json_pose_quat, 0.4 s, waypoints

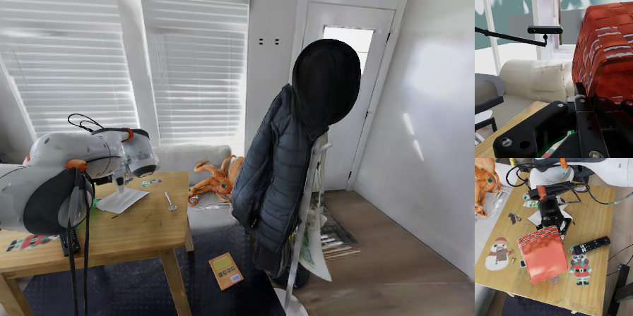R 546 197 132, -67 74 2, 74 67 -4, 3. Camera 15 -434 478, 92 2 -39, 3 -100 1
{"arm": {"position": [0.546, 0.197, 0.132], "rotation": [0.659, -0.299, -0.632, -0.277], "gripper": 0.003}}

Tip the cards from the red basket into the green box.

{"arm": {"position": [0.534, 0.185, 0.164], "rotation": [0.556, -0.336, -0.721, -0.239], "gripper": 0.000}}
